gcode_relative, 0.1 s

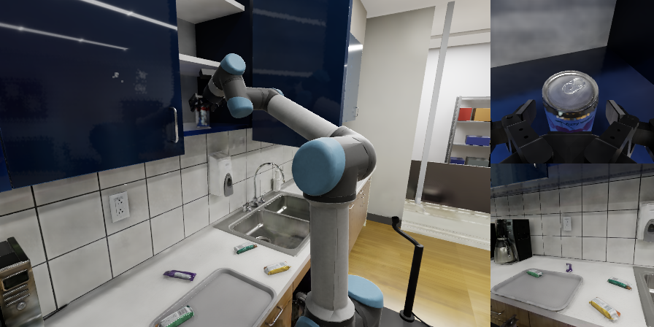R 671 -88 717, 81 -30 -50, -34 -94 0, 84. Camera -75 666 727, 56 -80 -23, -82 -57 0

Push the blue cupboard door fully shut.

G91 G1 X-2.1 Y0.7 Z0.1 A0.0 B0.0 C0.0 S84.5
